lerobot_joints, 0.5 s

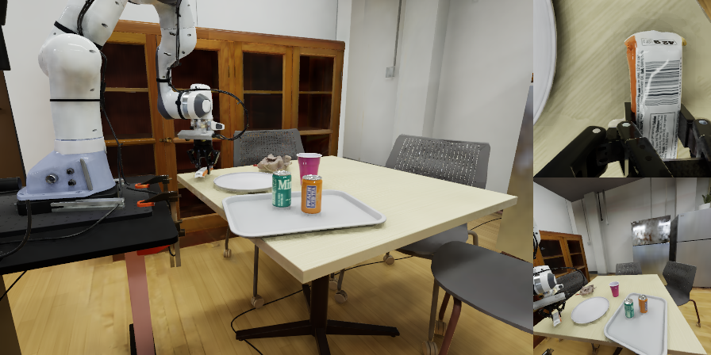R joints 19 30 13 -136 -26 164 -3, 392 287 27, -1 0 -100, -83 56 1, 35. Camera 118 -954 317, 40 88 -25, 91 -41 0
{"j1.pos": 18.8, "j2.pos": 30.4, "j3.pos": 13.0, "j4.pos": -135.8, "j5.pos": -25.6, "j6.pos": 163.8, "j7.pos": -3.3, "grip.pos": 40}

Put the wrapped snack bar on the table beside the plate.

{"j1.pos": 20.3, "j2.pos": 31.8, "j3.pos": 11.6, "j4.pos": -135.1, "j5.pos": -26.4, "j6.pos": 164.5, "j7.pos": -2.1, "grip.pos": 0}
